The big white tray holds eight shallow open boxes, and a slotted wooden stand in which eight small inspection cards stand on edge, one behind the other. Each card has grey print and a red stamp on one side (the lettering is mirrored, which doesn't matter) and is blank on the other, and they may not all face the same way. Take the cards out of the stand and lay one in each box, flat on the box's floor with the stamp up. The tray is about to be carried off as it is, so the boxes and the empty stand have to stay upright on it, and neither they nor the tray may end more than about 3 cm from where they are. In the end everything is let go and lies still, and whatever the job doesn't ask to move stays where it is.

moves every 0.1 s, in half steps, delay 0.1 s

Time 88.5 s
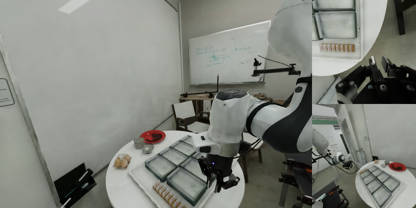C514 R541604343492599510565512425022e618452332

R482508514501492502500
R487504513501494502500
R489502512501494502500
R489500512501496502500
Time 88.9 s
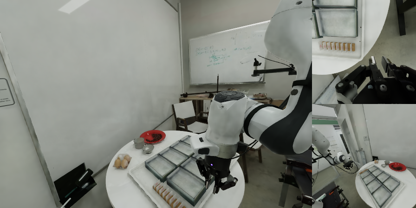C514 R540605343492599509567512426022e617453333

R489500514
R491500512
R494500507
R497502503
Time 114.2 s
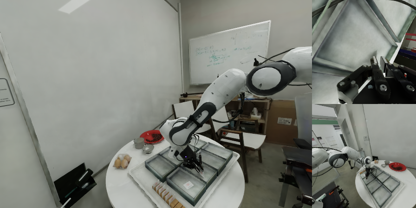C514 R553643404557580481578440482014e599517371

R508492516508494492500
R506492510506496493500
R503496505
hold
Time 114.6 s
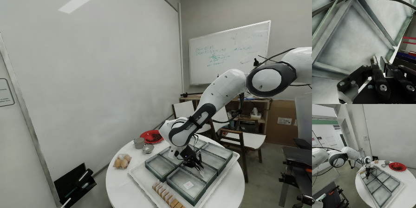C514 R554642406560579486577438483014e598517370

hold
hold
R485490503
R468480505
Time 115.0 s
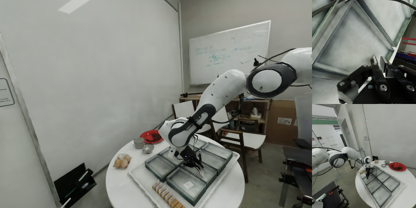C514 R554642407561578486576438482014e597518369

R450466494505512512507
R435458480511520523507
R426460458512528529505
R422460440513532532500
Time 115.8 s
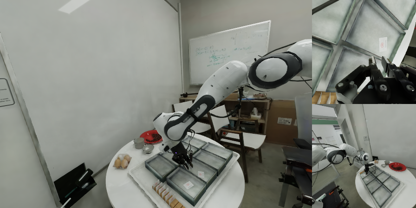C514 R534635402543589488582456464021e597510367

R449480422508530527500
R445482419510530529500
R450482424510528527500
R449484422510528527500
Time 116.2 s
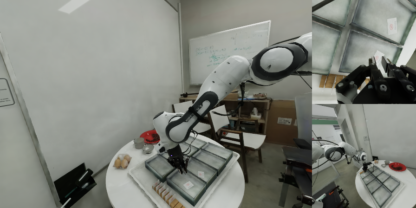C514 R524635394530595489582469452021e597504366

R447484420510530527500
R454486425509530525500
R452490423510530527500
R454494427510530527500
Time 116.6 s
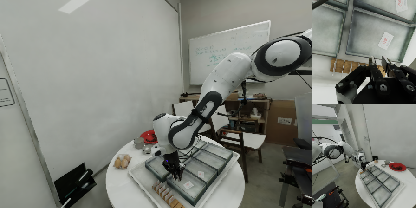C514 R514636384517598493579482441021e595500362

R460496435510528525500
R478492454508522516500
R487496466508522516500
R491500475510524519500
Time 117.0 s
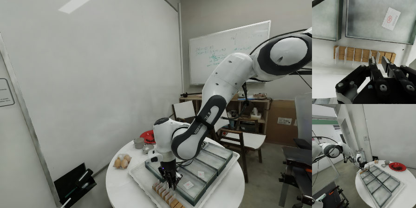C514 R506638376506600496574493433021e593500358

R493502478509524521500
R499502479508522518500
R504494482507516514500
R509494490504512509500
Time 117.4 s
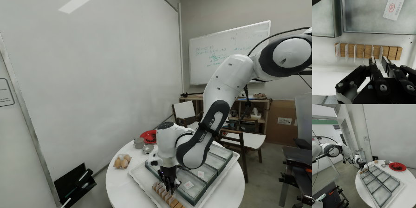C514 R503641373498600500568501427021e592500356

R510496492503508507500
R511498496503506505500
R511504496501506504500
R510508494501506504500
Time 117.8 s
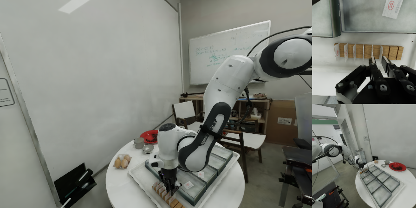C514 R503642373497600501567503426021e591500355

R508506494501506504500
R506504493501506506500
R504500493501506506500
R501496494501506506500
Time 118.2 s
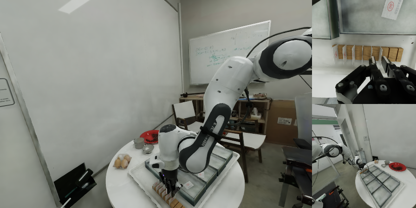C514 R504643373497600501567503426021e591501355

R503496495501506504500
R503496495501506504500
R505496495501504504500
R507494496
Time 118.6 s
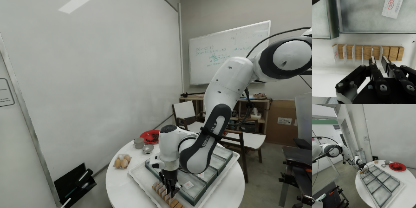C514 R503644372495600501566504425021e591501355

R507492497
R506490499
R504488501
R502490500
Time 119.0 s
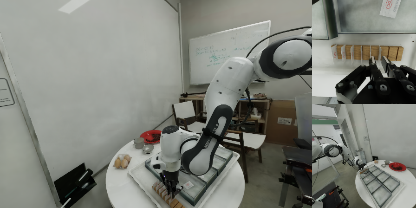C514 R504644372494600501565505424021e591500355

R502494500
hold
hold
R500504500
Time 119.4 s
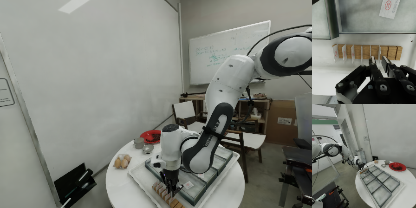C514 R504642372494600502565505424021e591499355

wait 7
R507516497499500498500
R516528493499502496500
R512534495
R505536497
R499532498
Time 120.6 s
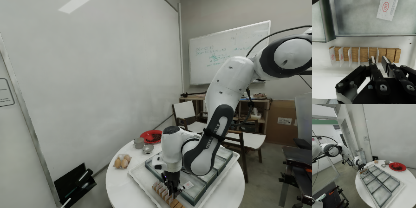C514 R506645371496600501565504424021e591500355

R492526500
R489520502
R489516502
R489512504
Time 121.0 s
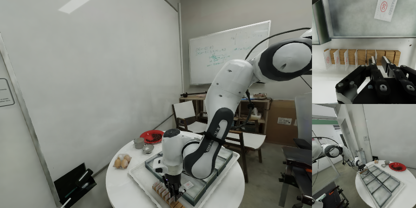C514 R507648371497600501565503424021e590502355

R489510504
R494510501498502500500
R500512500
R500510498497502497479
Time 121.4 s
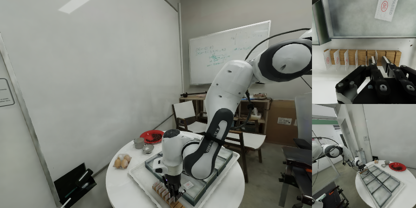C514 R507648371497600501565503424021e590502355

R500508498497502497479
R498506500499500498482
R498504500498500500492
R498504500
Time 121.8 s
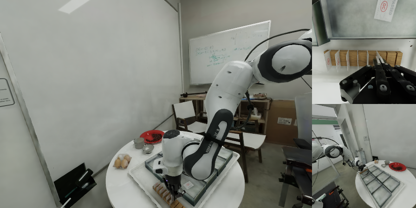C514 R507649371497600501565502424002e590503355

R498504500
R498504500
R499504498
R499504498
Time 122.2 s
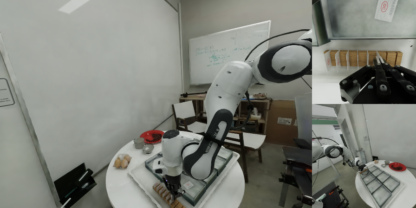C514 R507649371498600501564502424002e590503355

R499504498
R499504498
R501490496
R503476497
R503454497
R505432497
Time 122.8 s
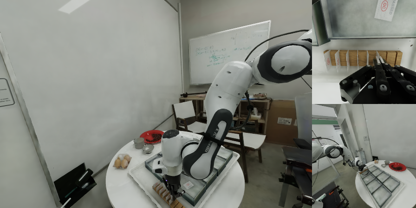C514 R507649371498600500564502423002e590503355

R504406501
R506388501
R515394499
R521408497500498498498
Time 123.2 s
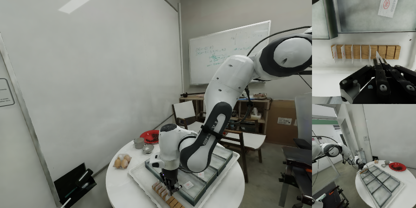C514 R503640372496600500564503423002e592499355

R528436494
R531458491
R531472491
R527476490
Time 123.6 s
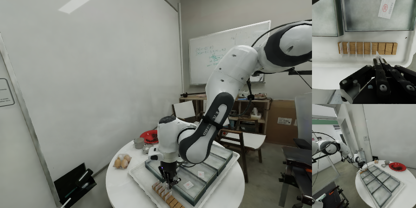C514 R503633372496600501564503423002e594493355

R525476491
R522474493
R520476492
R518484492
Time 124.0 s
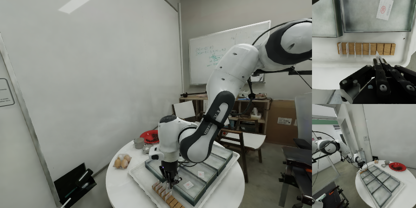C514 R504632372496600501564503423002e594491355

R514492493
R509500496
R502504499
R498506501
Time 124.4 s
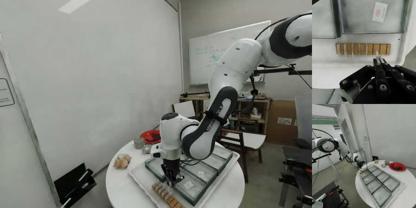C514 R507630371497600500564502423002e595488354

R495506503
R493504503
R493504503
R493504503
R493504503
R493504503
R493504503
R513504522496492493498
R536502539491482486498
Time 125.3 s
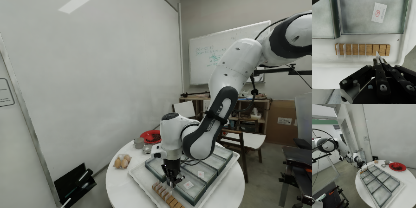C514 R507630371498600500565502424002e596488355

R556502557490478481498
R565500565489478479498
R567498565488480481498
R566498561488480481498
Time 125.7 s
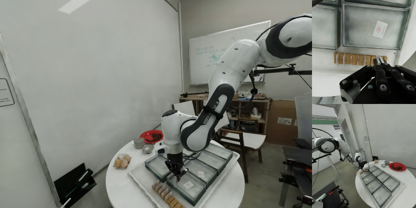C514 R516630380506600497572493431002e599488360

R567498557488480481498
R565498556489480479498
R565500556489480479498
R564500558489480479498
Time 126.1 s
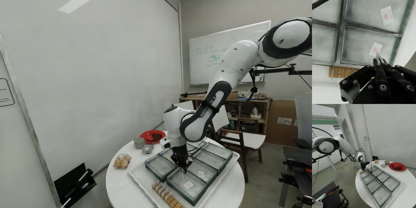C514 R527629390516598493578483440002e602488365

R564502560490480481498
R565504563491480479498
R567504565491478479498
R568504570492478480498
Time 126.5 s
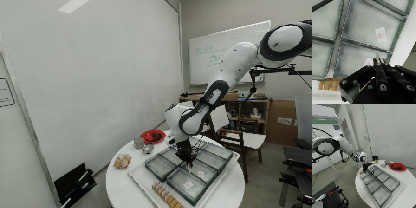C514 R537629399525596489582473449002e605490369

R571506574495478478498
R572508579495476476498
R572508579495476476498
R572510579495476476498
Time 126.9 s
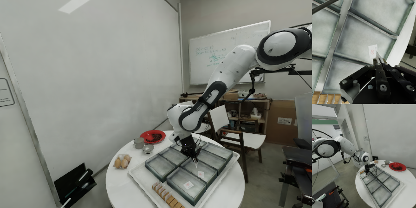C514 R547629408534593486584463460002e607493372

R573512581497476477498
R573514581497476477498
R574518579497476477498
R574520577495478476498
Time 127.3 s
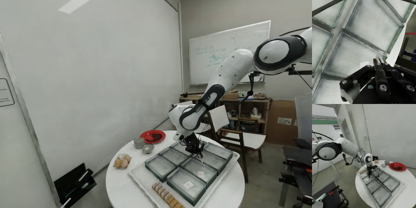C514 R558631418544589487584454471002e608497375

R574522577495478476498
R570532568494474474498
R568542561494470472498
R545546544497478477498
